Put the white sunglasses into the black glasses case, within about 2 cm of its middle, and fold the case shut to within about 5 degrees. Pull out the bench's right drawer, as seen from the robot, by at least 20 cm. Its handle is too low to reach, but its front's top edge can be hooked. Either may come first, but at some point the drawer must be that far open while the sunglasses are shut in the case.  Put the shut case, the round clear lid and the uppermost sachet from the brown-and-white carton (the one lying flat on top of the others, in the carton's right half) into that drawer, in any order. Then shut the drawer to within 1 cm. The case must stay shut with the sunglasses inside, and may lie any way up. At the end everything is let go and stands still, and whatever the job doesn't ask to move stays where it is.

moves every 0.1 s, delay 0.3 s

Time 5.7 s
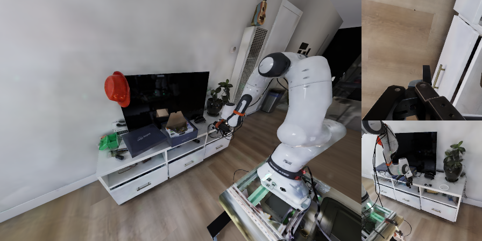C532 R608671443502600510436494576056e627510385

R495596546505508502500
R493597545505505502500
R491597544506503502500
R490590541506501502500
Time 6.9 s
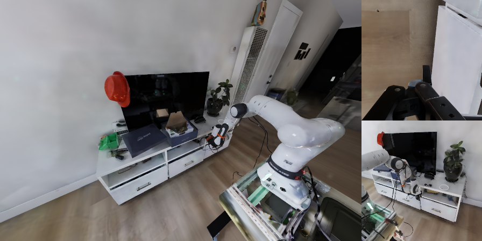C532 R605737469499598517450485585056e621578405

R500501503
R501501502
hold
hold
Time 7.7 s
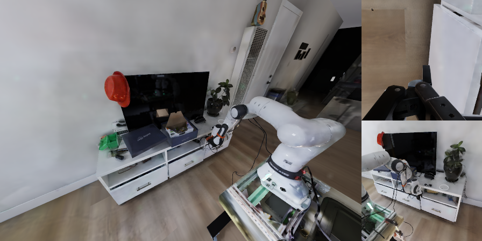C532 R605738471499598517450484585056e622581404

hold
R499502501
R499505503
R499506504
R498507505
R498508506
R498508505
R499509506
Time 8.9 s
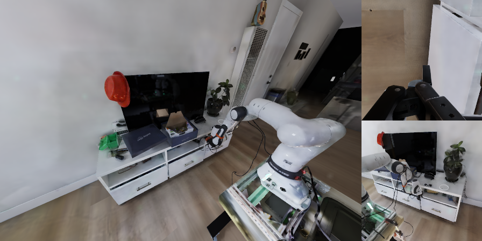C532 R604741473499599517450485585056e622585403

R498508507
R498509506
R498509505
R498509504
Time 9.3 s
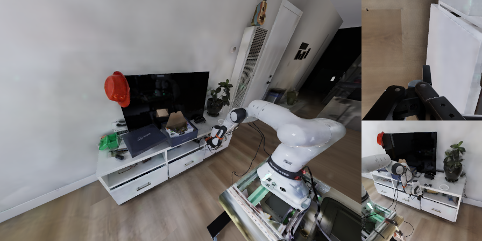C532 R604743474499598518450484585056e623588403

R499508503
R499508503
R500507502
R500507502
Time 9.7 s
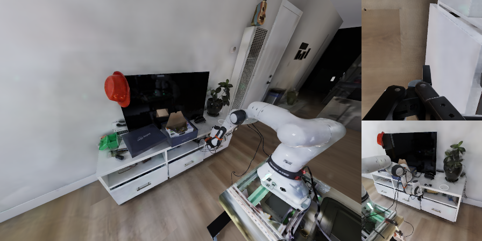C532 R604745475499598518450484585056e623591402

R500507500
R501509498
R500500500
R500500500
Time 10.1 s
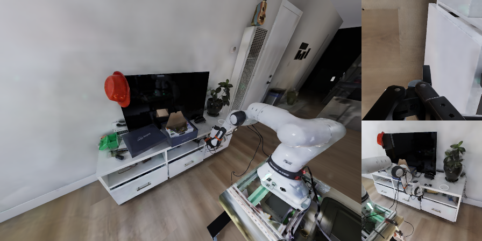C532 R604746476499598519450483585056e623592401

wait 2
R502504495
R504508490
R508511484499500500500
R511514478498500500500
R516517469497500499500
R521519461496500498500
R525519453494500497500
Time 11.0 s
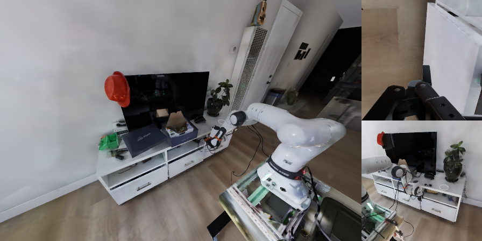C532 R604746476499598519450483585056e623593401

R529518446493500496500
R529511446492500495500
R528503448492500495500
R521494461493501496500
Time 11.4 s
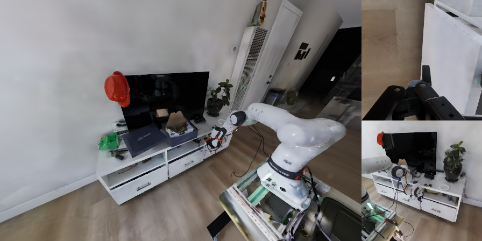C532 R605746475497598521450481585056e623592402

R512486476495500497500
R502486495498500498500
R493486512500500499500
R489492520501500499500
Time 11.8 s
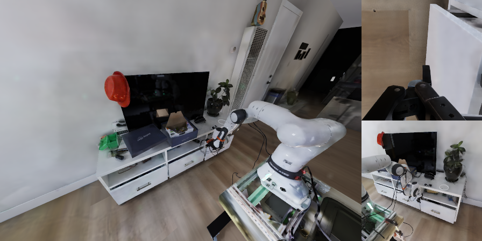C532 R608746468499599517450485585056e624588403

R486500522502500500500
R489510517
R492520510
R498527501
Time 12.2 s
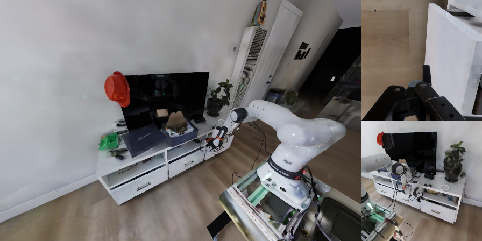C532 R606743472499599517450485586056e623588403

R502529496
R505524492500499499500
R508518490
R510510488499499498500
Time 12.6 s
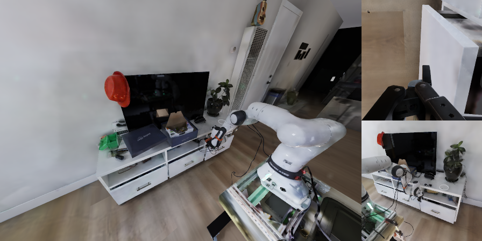C532 R605749473499599517451485586056e623593401

R514507482
R518505474497500497500
R523505466496500497500
R529503454495500496500
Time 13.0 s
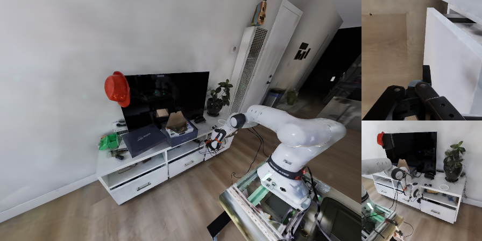C532 R606752471498599517450485585056e624597400

R535503444493500495500
R533503447493501495500
R535502442492501494500
R537502439492501494500
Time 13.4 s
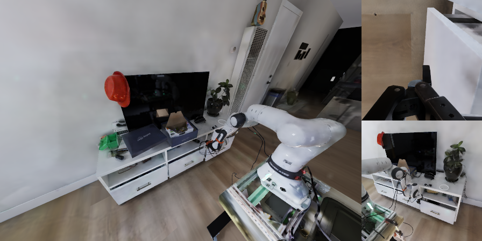C532 R608752467498599516450485585056e624595400

R536501438493501494500
R535498436493501494500
R535495438493501494500
R533491441493501494500
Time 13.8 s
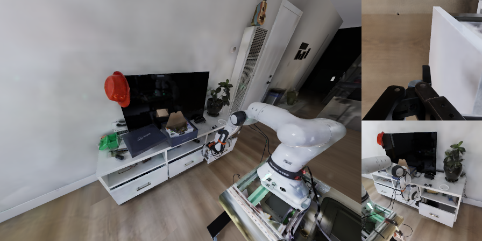C532 R616754455501599511450491586056e624591402

R532489442494501495500
R531488444494501495500
R528488450495501495500
R526488454495501495500
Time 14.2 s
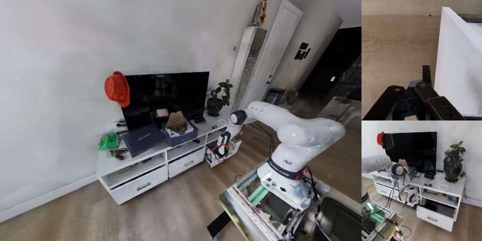C532 R623755441505600505450498587056e623589402

R523487460496501496500
R520487466497500496500
R517488472498500497500
R515487476498500497500
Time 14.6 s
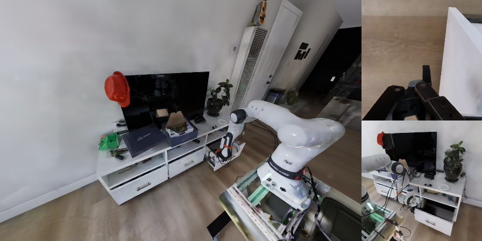C532 R630755430508600500451504587056e623587403

R513487479
R512487481
R512487482
R511487485
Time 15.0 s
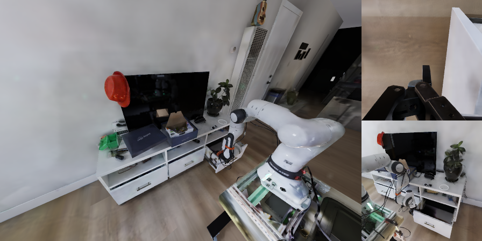C532 R632755425509600497451507587056e623586403

R511487485
R511486485
R510486486
R509486487
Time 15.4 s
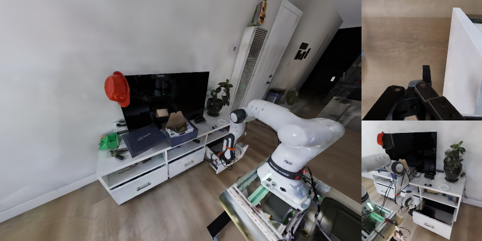C532 R634755422509600497451507587056e623586403

R508487489
R508487491
R507487492
R507487492
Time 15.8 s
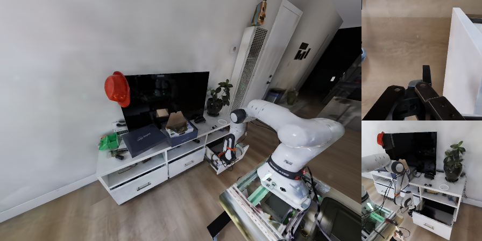C532 R635755421509600497451507587056e622586403

R507488492
R506491492
R505495492
R504499493
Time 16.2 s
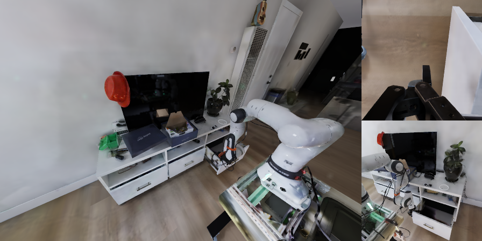C532 R635753420509600498450507587056e622585403

R503501495
R501502498
R500502501
R500502501
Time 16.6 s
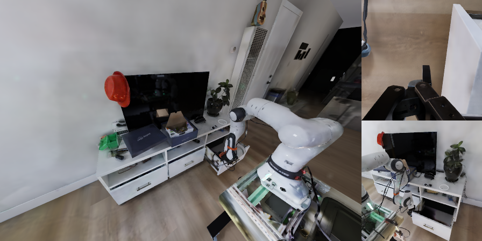C532 R636751418511599497451508587056e620583404

R499493503
R498483505
R495462511499500499510
R492443517499499499510
R489427531497496499508
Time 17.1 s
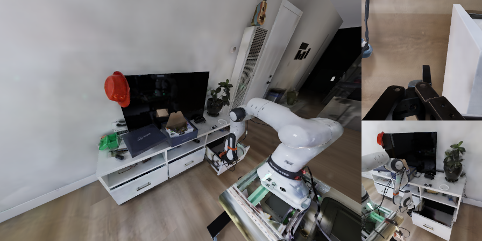C532 R637750418511599497451508587056e620580404

R487417541495494499500
R486412549494491500500
R484411552493490501500
R485413552493489502500
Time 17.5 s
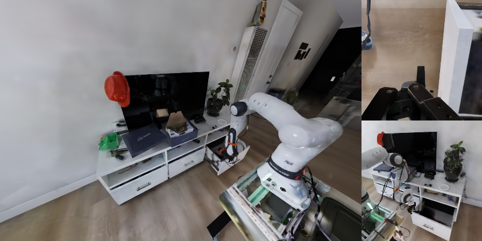C532 R636735425513599497451509587066e620566405

R487415553493489502500
R489416554493488502500
R490417555493488501500
R490418559494488501500
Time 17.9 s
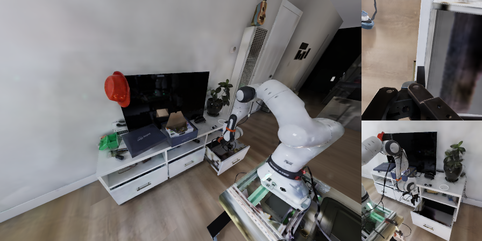C532 R632710440515599492445515582066e623543403

R490419562495488501500
R487424567495489502500
R485427570495490502500
R477445579496492502500
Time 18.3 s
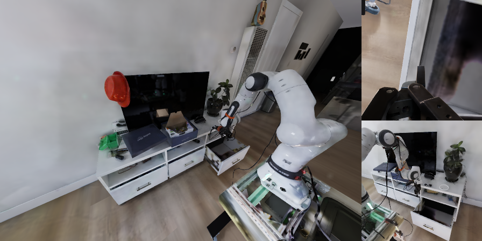C532 R629686454517598486438521575066e628527398

R470462586497494502500
R466484586498495503500
R464501584499497503500
R471512570499498502500
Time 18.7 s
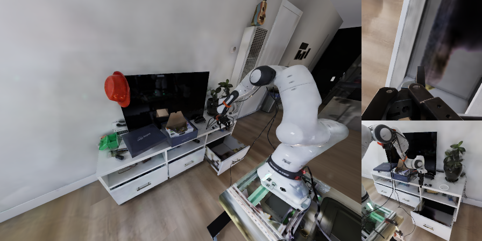C532 R624665472519597483432525569066e628524396

R477515559
R486512543
R493506532
R498501524500498503500
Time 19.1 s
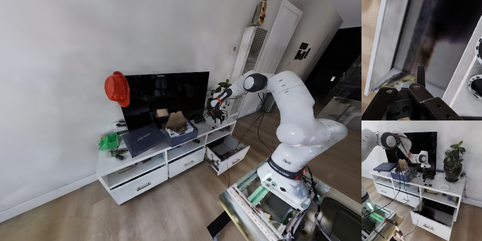C532 R615664488519597482431526568066e625534401

R499498519500498503500
R500496517500499503500
R500496515
R500496515
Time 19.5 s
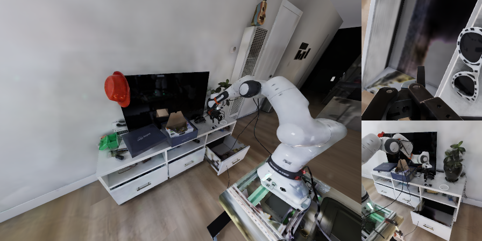C532 R613667492519597482431526568066e624542403

R500495515
R499494512
R498495508
R498496504
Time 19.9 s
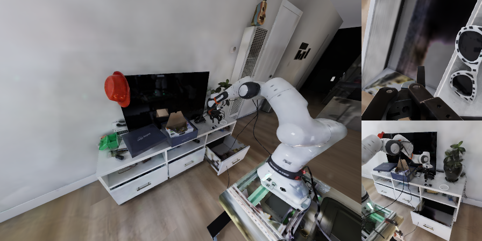C532 R613667494518597481430526567066e624544404

R498498501
hold
hold
hold
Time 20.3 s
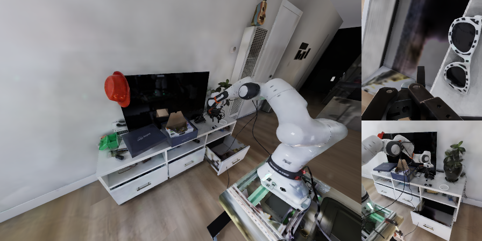C532 R613666497516597482430524567066e625545404

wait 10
R500508501
R499516503501502499500
R498526505
R497532509501503499500
R496526512502503499500
R497524512503502499500
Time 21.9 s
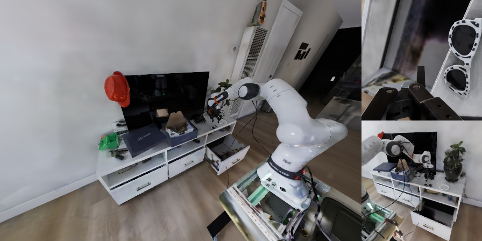C532 R613668496516597481430525567066e625547404

R497521511503502499500
R498514511503501499500
R498514510503501499500
R499513510503501499500
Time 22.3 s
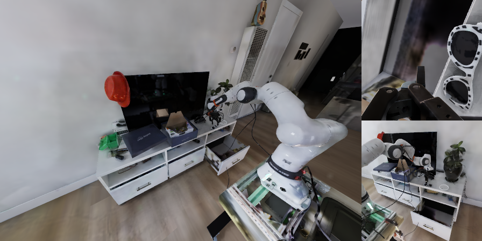C532 R613676495516597480432526568066e624553406

R500513509503501499500
R500511509503501499500
R500511509504501499500
R499512510504501499500
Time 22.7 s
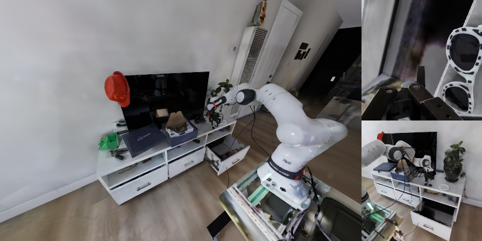C532 R613679495516597480432526568066e624556406

R499512509504501500500
R500512509504500500500
R499509510504500499500
R499506510503500499500
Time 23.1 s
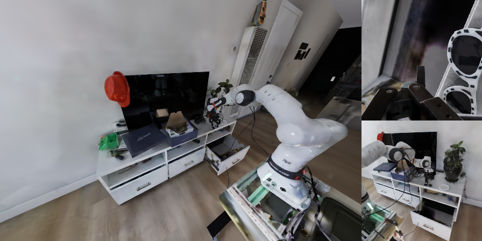C532 R613682495516596480432526569066e624557406

R499504510503500499500
R499503510503500499500
R499503509503500499500
R499503509503500499500
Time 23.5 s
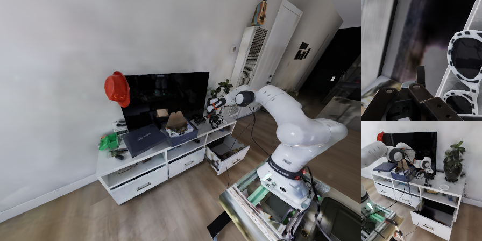C532 R613683495516597480432526569066e624558406

R499503508
R498503506
R499503503
R500501502
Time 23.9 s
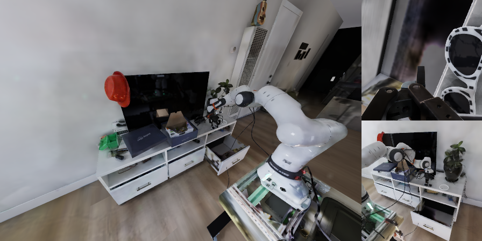C532 R613683496517597481432525569066e624559406

hold
hold
hold
hold
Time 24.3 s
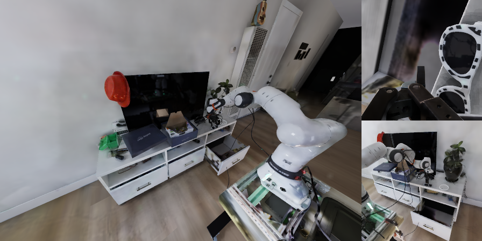C532 R613684497517597483432525569066e623560406

hold
R500500499500500501460
R500500498500500501460
R500500498500500500460
R501500498500500500460
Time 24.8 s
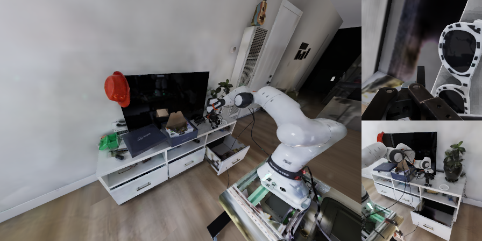C532 R613684497517597483432524569064e623561406

R501500498499500500460
R501500498499500500467
R501500498499500500476
R500503497500500501483
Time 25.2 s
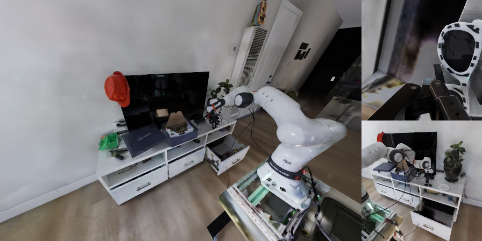C532 R613684497517597483432524569025e623560406

R498507497500500501491
R498506497500500501495
R498506497500500501495
R498506497500500501495
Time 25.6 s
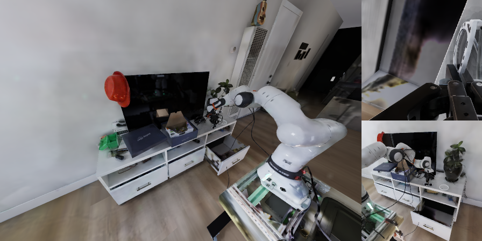C532 R614682498517597483433525570006e623560406

R498506497
R498506497
R498506497
R498506497
R498506497
R498506497
R498506497
R498506497
R498506497
R498506497
R498506497
R498506497
R496498500502502503495
R494491503505503505495
R491478508509506507495
R490465510511508509495
R486455512512510511495
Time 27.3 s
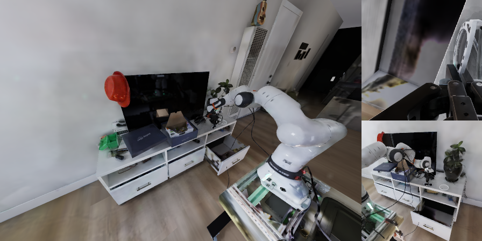C532 R613683499516598485433522571006e624558406

R481450513512511512495
R470448520514512513495
R460448527516513514495
R451449534518514515495
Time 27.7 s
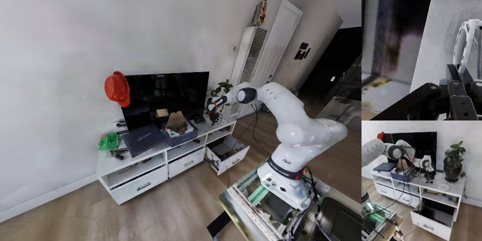C532 R610676505507600496437507578006e625552405

R447450537519514516495
R451456535517513514495
R457461531515512512495
R467470523511509509495
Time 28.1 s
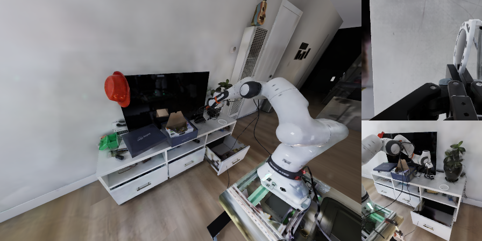C532 R597660518491598518452480585006e625543404

R475476517508506507495
R484484510505504504495
R491488505503502502495
R494491502
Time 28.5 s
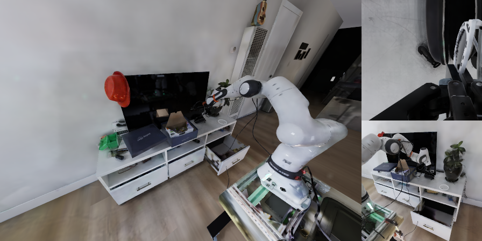C532 R586652527483593533464463585006e623542403

R495493501
R495494500
R495494500
R496494500
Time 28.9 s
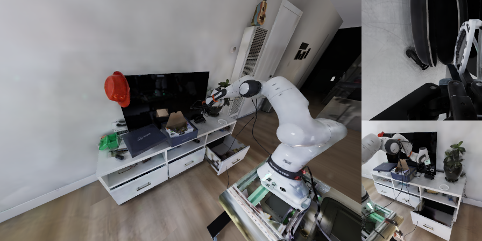C532 R585650528482592536466460585006e623542403

R497495500
R499497499
hold
R501501498
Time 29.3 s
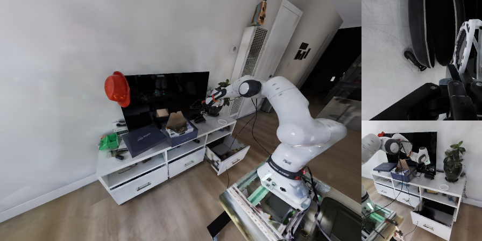C532 R584649528482591536466460585006e623541403

R502501498
R502501498
R502501498
R502501498
R502500499
R501500499
hold
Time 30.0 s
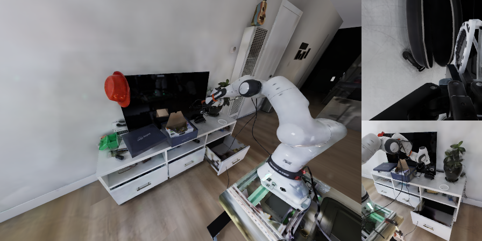C532 R583649528482591536466460585006e622541403

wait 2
R495505499499499500495
R489511499
R481518499500497501495
R476523500500497501495
R475525502501497501495
R478524506502497501495
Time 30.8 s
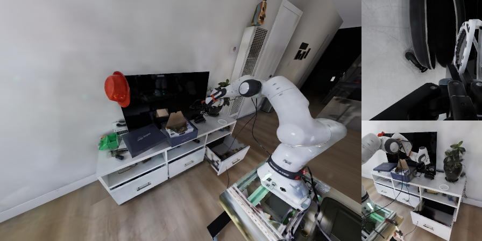C532 R582650527482592535465461585006e622542403

R483521511502498501495
R487518514503499501495
R490516515503499501495
R492513514503499501495
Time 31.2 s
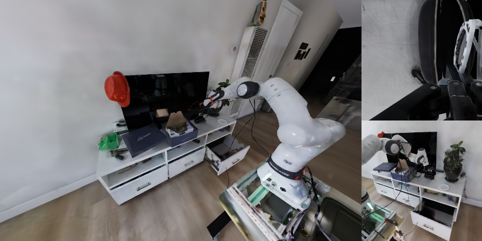C532 R576656524481593533463463585006e620544403

R493512514503499501495
R493513513503499501495
R493514513
R494514513
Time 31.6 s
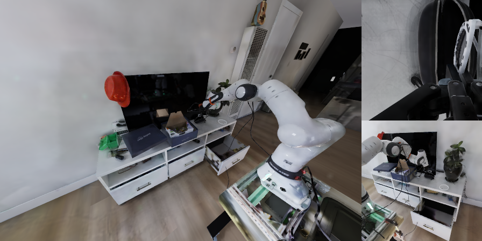C532 R575659525481593533463462585006e619548403

R494512513
R495509512
R495506511
R495505511
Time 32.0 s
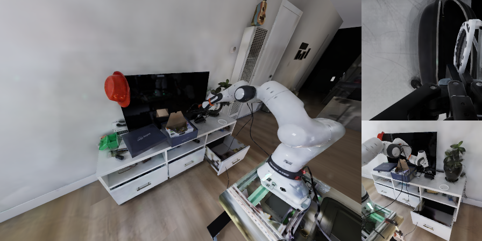C532 R575661525481592533463462585006e618550404

R495505510
R496505510
R496504509
R497501509
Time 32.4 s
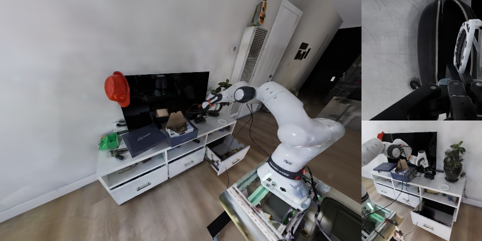C532 R574662526481592533463462585006e618552404

R498499507
R499497505
R499497502
R500498500
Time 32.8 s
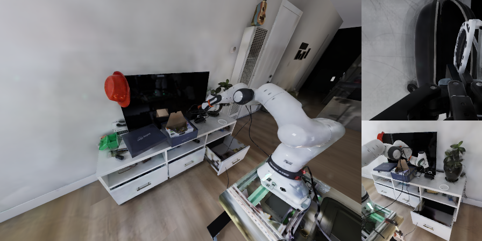C532 R574663528480592534462460584006e618555404

hold
R500500498
R500500498
R500500498
